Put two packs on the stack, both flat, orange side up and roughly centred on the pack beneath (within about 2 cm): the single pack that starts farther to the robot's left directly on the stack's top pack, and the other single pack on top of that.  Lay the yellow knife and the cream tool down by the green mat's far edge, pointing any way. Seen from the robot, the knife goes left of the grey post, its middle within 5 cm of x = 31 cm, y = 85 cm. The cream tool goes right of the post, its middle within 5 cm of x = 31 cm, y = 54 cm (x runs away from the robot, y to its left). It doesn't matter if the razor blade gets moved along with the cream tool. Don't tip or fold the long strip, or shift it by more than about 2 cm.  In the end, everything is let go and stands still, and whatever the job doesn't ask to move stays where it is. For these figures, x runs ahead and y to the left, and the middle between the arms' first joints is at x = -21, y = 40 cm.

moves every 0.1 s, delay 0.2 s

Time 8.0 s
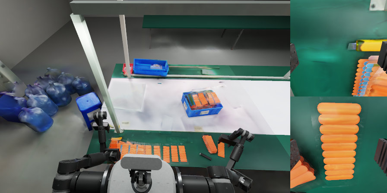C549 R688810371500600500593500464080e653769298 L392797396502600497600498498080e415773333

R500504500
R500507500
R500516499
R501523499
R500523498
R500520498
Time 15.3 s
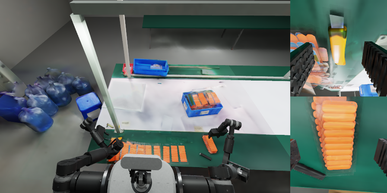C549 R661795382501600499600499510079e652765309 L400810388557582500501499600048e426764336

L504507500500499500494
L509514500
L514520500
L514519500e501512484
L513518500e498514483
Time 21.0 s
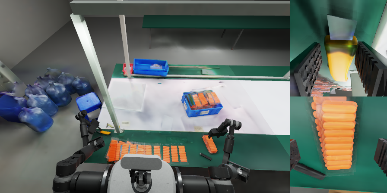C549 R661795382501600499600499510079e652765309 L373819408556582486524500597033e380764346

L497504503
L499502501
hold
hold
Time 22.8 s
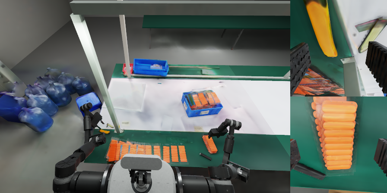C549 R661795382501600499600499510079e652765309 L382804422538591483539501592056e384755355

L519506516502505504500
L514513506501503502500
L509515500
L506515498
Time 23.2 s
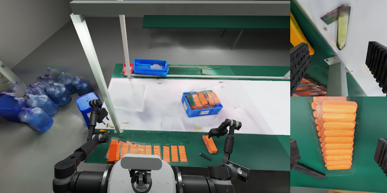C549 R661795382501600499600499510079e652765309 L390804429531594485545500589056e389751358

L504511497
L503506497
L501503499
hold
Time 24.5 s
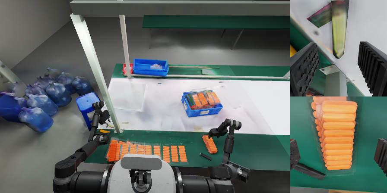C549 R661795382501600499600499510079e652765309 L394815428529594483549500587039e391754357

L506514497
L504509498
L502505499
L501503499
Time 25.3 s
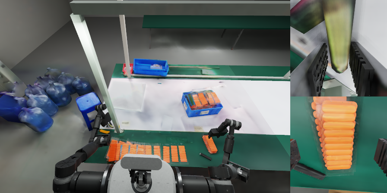C549 R661795382501600499600499510079e652765309 L396822427529594483551500586021e392756355

L500500500500500500482
L500500500500500500482
L499497499
L498493499
L496485492500501500490
L495478484500502500490
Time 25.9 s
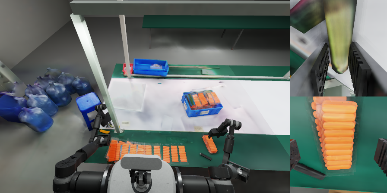C549 R661795382501600499600499510079e652765309 L396821427529594483551500586019e392757354

L497472471500505499490
L498469459500507499490
L503472451501509500490
L508474444501511500490
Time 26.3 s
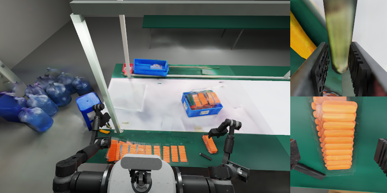C549 R661795382501600499600499510079e652765309 L394811417528594480556500583019e394761350

L513477441501514501490
L516480441502515502490
L526484452504514503490
L533487463505513504490e516517473
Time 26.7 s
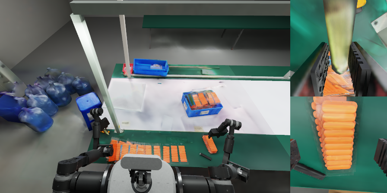C549 R661795382501600499600499510079e652765309 L397799393523594477570500571019e399771338

L546490479507512505490e519512480
L553494494509510506490
L561497505510509506490
L564499511510508506490
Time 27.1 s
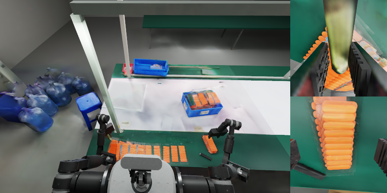C549 R661795382501600499600499510079e652765309 L412794380512598482582501557019e407778329

L562507516506508503490
L556514521501507500490e508493511
L547524528495505498490e500487523
L539531535491504496490
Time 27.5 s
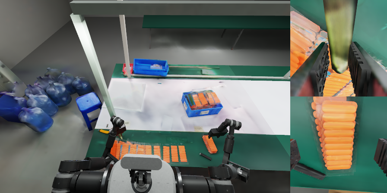C549 R661795382501600499600499510079e652765309 L438795385506600492588499548019e417777327

L534534535489503495490
L533535535487503495490e497467543
L525532528490502496490e491469540
L512527523494501499490
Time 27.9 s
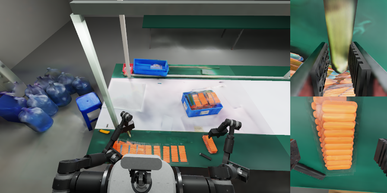C549 R661795382501600499600499510079e652765309 L459812399513596475591499542019e419768339

L506520513496500499490
L502514506e491490513
L501508502e486495509
L496504501
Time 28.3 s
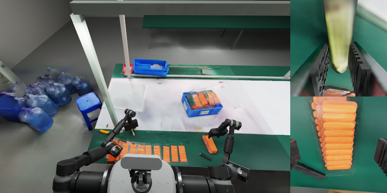C549 R661795382501600499600499510079e652765309 L463821405514594469591500542019e418760349

L497502501
hold
hold
hold
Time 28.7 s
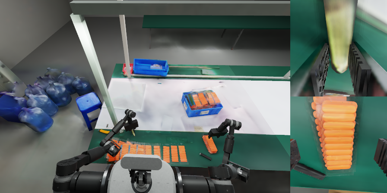C549 R661795382501600499600499510079e652765309 L463822406514594469591500541019e415759351

L500500500500500500523
L500500500500500500523
L500496500500500500515
L501491500e489496507
L506480498e489494508
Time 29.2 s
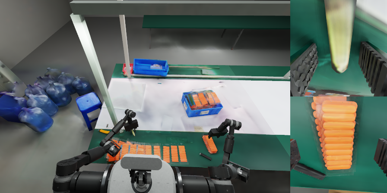C549 R661795382501600499600499510079e652765309 L463822406514594469591500542041e414759351

L506471497
L513467495
L517465493
L514475495e497492508
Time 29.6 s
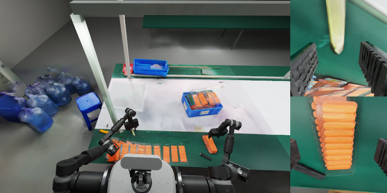C549 R661795382501600499600499510079e652765309 L465813404514594469591501542041e412757353

L510484497e491492510
L500493500
L500498501
hold
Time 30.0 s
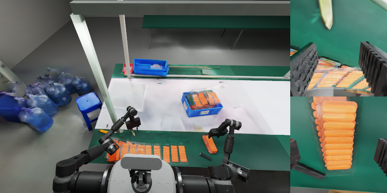C549 R661795382501600499600499510079e652765309 L470804402514594469591500542041e412755355

hold
hold
hold
hold
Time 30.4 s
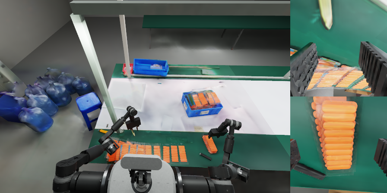C549 R661795382501600499600499510079e652765309 L470804402514594469591500542041e412755355

hold
hold
hold
hold
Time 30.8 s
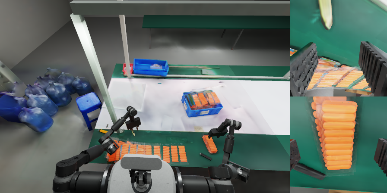C549 R661795382501600499600499510079e652765309 L470804402514594469591500542041e412755355

hold
hold
hold
hold
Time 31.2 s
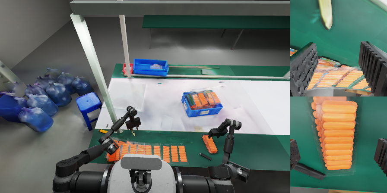C549 R661795382501600499600499510079e652765309 L470804402514594469591500542041e412755355

done
